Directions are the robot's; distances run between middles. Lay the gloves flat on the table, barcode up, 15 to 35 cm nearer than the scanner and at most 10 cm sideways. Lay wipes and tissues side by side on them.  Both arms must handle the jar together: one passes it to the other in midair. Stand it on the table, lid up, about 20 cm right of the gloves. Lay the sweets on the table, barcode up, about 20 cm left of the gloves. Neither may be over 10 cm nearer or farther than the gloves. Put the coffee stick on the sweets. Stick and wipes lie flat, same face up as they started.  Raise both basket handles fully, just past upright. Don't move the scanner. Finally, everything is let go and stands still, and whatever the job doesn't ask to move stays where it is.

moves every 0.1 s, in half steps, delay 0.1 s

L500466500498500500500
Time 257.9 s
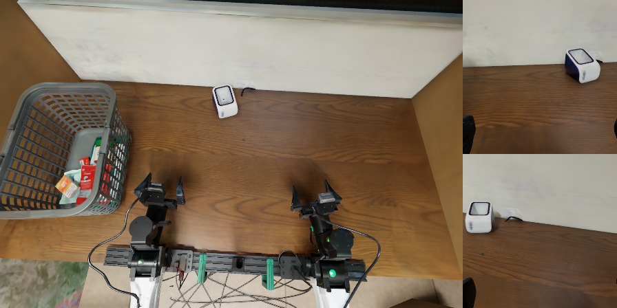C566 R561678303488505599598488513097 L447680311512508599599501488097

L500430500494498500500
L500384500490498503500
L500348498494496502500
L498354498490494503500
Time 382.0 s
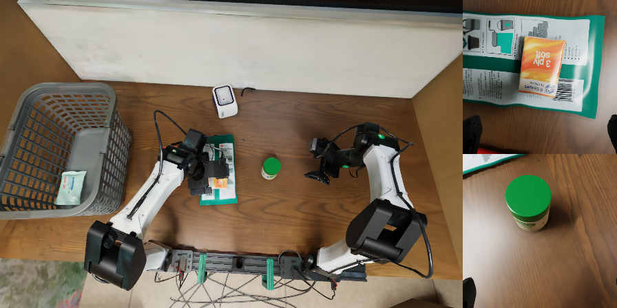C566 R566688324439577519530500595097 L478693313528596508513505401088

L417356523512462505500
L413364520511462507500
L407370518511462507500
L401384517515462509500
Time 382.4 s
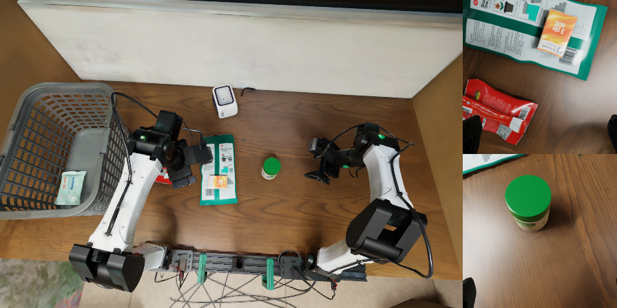C566 R566688324439577519530500595097 L465672314523597512532504405088

L395396517517462509500
L389410513523462513500
L383416512531464514500
L390430503529470516500
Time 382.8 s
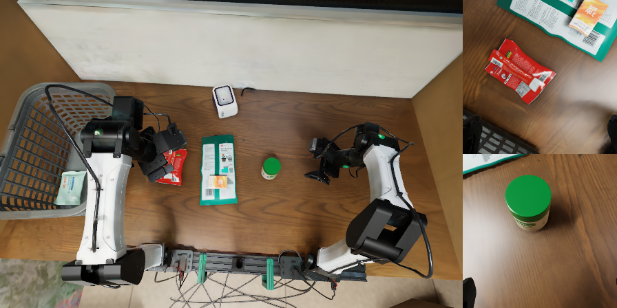C566 R566688324439577519530500595097 L448657316517596523552511415088

L399434495527476516500
L411436490525480518500
L437450490521486515500
L437454488517486517500
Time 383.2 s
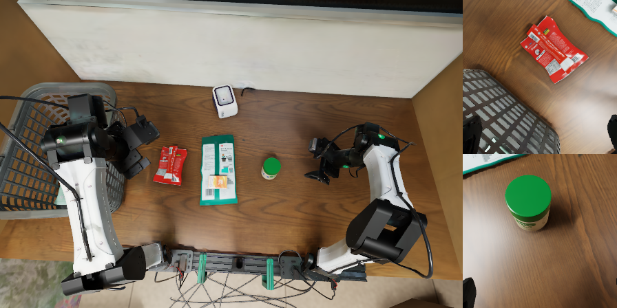C566 R566688324439577519530500595097 L432650318508593535563522425088

L427452489517482517500
L411448492517478519500
L429458493513484517500
L429466495509484515500
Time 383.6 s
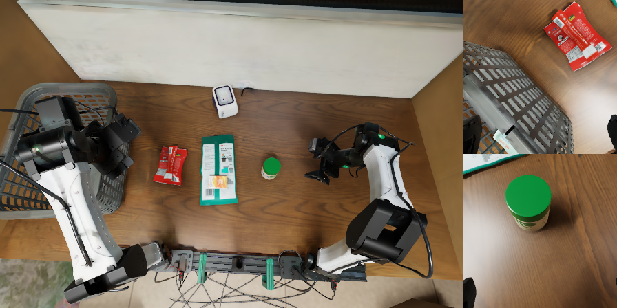C566 R566688324439577519530500595097 L421645317500591541569530434088

L420474497505482516500
L406472496505478516500
L424476495503482514500
L423480493503482514500
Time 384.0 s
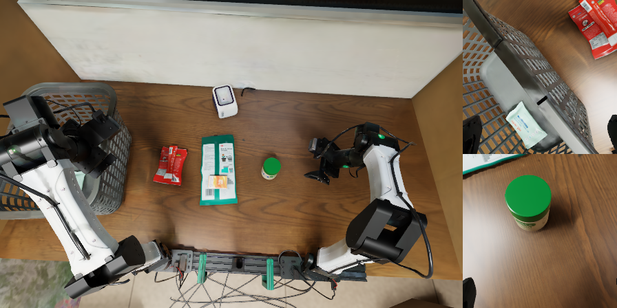C566 R566688324439577519530500595097 L409642317492590543573534441088

L419482491501478514500
L409484490499476514500
L405494490499474512500
L405502490497472510500
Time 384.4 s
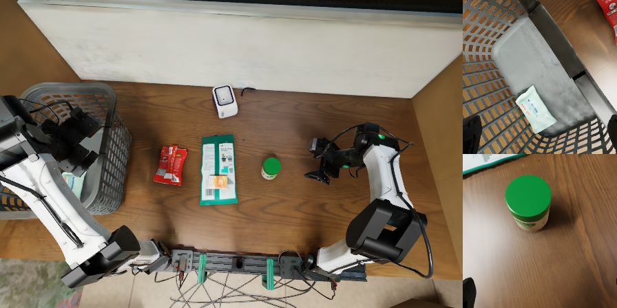C566 R566688324439577519530500595097 L397642316485590541578536449088

L417502491499474510500
L421512491495472508500
L421520487492468505500
L431518489492470503500
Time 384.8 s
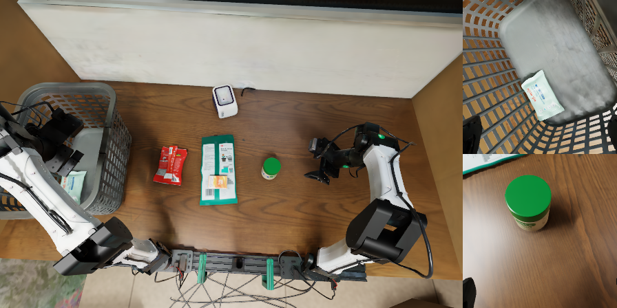C566 R566688324439577519530500595097 L386645316480591536583536456088

L433528488490468499500
L437534488488468497500
L445530488488470497500
L451542485486470495500
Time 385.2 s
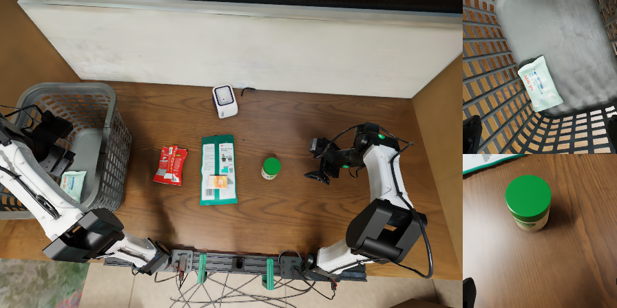C566 R566688324439577519530500595097 L376654315480595526590528466088

L455548485484468495500
L459546485486470495500
L461560485482470493500
L463568482479470491500
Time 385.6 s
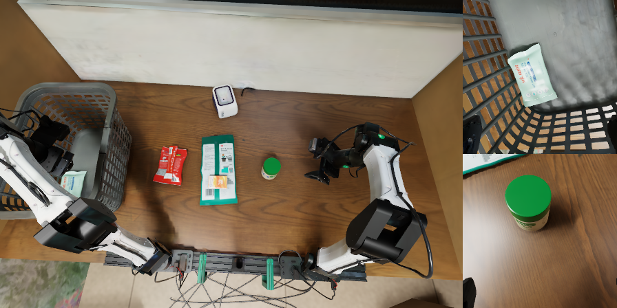C566 R566688324439577519530500595097 L370663315484597516595520474088

L467572482477470489500
L467582480482470495500
L467584480486470501500
L470580478490470505500
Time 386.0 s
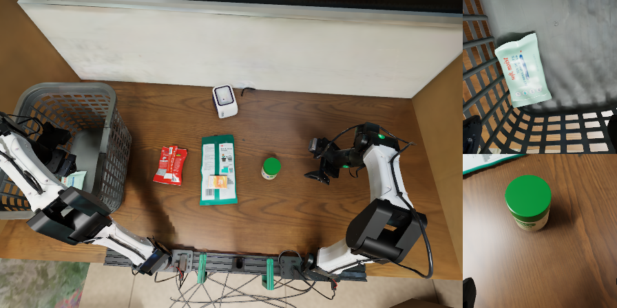C566 R566688324439577519530500595097 L366676315489599506598512484088

L476560478492474505500
L480550475492476505500
L479540479492478507500
L481538479492480507500
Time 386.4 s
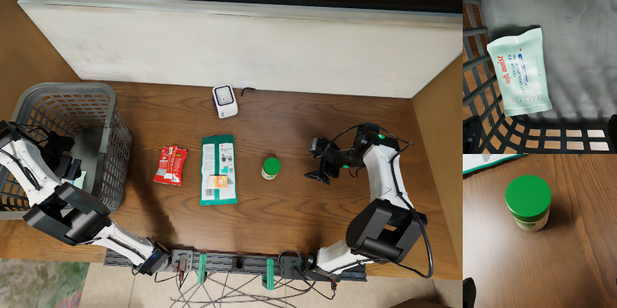C566 R566688324439577519530500595097 L363687314488599503599512493088

L481534481492482507500
L483532481492484505500
L483528481494486504500
L485526483494488504500
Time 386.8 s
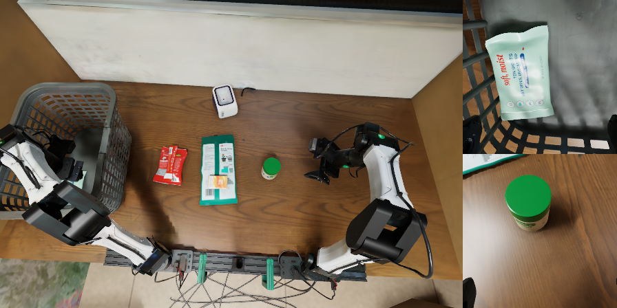C566 R566688324439577519530500595097 L362692313486599502599514498088

L487524483492488503500
L487522483492488503500
L485524483492488505500
L487520483494488504500
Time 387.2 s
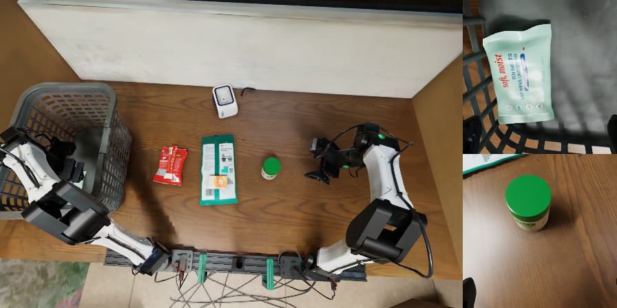C566 R566688324439577519530500595097 L361695313486599501599514501088

L489516483494490504500
L489510485494492502500
L491506485494492502500
L489506485494492504500
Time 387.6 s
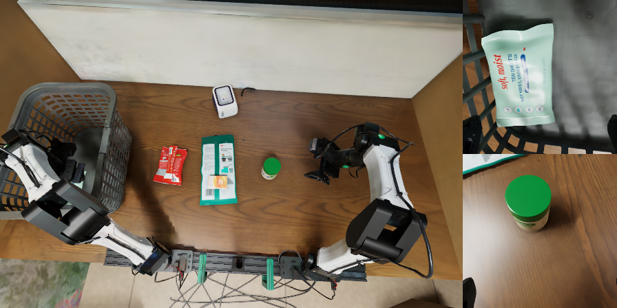C566 R566688324439577519530500595097 L361696313486599500599514502088

L489504485494492504500
L493504488496494502500
L495504492
L498504496
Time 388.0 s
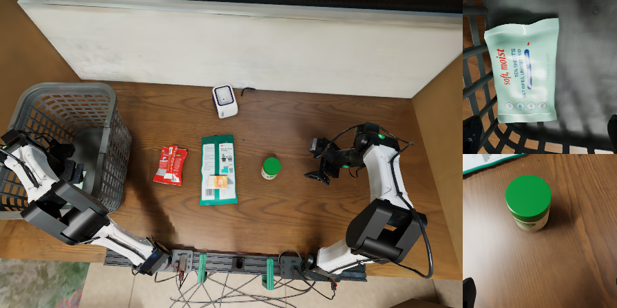C566 R566688324439577519530500595097 L360696312485599499599515504088

hold
hold
hold
hold
L480522497499502512460
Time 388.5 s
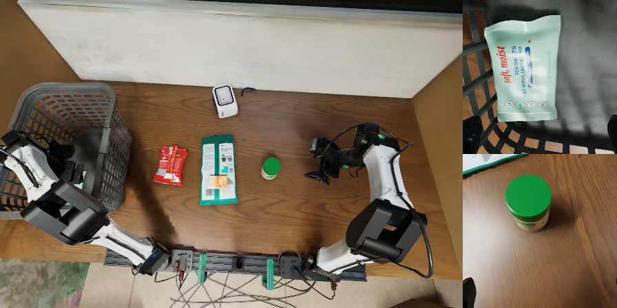C566 R566688324439577519530500595097 L359697311485599498599515505088

L460544495497502522460
L451556485494502528460
L449554481492502531460
L455550481492504527465
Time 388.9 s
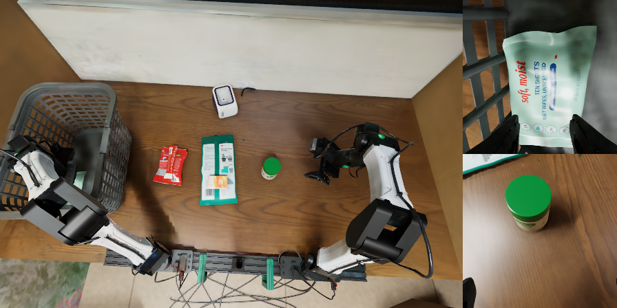C566 R566688324439577519530500595097 L352705312472596500596528507026

L461544481492504525485
L467546484491504515500
L475548486490504505500
L481542491492504501500
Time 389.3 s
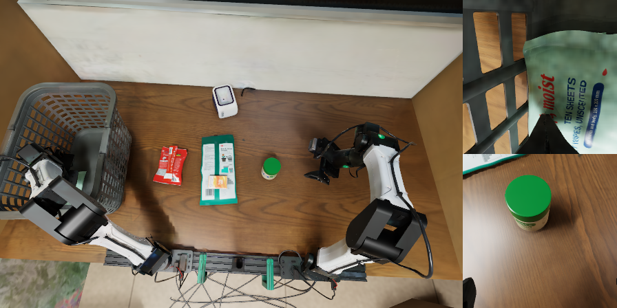C566 R566688324439577519530500595097 L345714310460591499591540506000

L486534493494504500500
L494528494496504498500
L502524496496504496500
L504520496496504494500
